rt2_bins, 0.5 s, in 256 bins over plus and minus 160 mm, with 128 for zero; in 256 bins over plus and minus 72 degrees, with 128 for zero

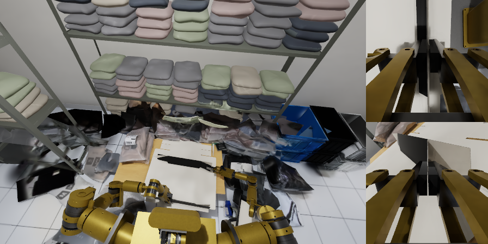R 539 -241 67, 37 84 -40, 70 -53 -48, 1. L 243 72 40, -3 -25 -97, -99 10 0, 3. Camera -92 -16 1418, 65 3 -76, 7 -100 3

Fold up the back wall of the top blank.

0 144 123 104 83 90 165 255 128 128 128 128 128 128 255
